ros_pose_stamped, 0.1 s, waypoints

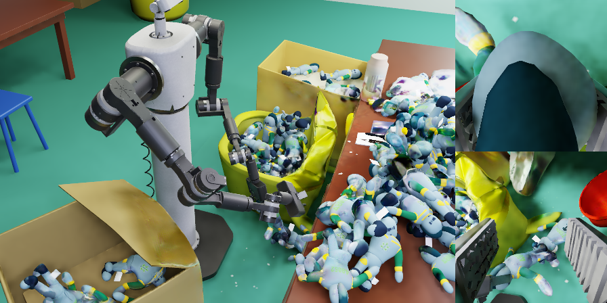R 599 -19 490, 24 77 -59, 60 -59 -53, 46. L 396 135 265, 30 -13 -94, -64 71 -30, 45. Camera 824 -1538 1767, -28 78 -56, 94 34 0
right_pose: {position: {x: 0.5995, y: -0.0186, z: 0.4899}, orientation: {x: -0.858, y: -0.242, z: -0.247, w: 0.380}}
right_gripper: {position: 0.0459}
left_pose: {position: {x: 0.3965, y: 0.1351, z: 0.2650}, orientation: {x: -0.364, y: 0.917, z: -0.116, w: 0.118}}
left_gripper: {position: 0.0451}

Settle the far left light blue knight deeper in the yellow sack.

right_pose: {position: {x: 0.5993, y: -0.0189, z: 0.4895}, orientation: {x: -0.858, y: -0.242, z: -0.245, w: 0.382}}
right_gripper: {position: 0.0448}
left_pose: {position: {x: 0.3875, y: 0.1402, z: 0.2616}, orientation: {x: -0.367, y: 0.916, z: -0.119, w: 0.112}}
left_gripper: {position: 0.0000}
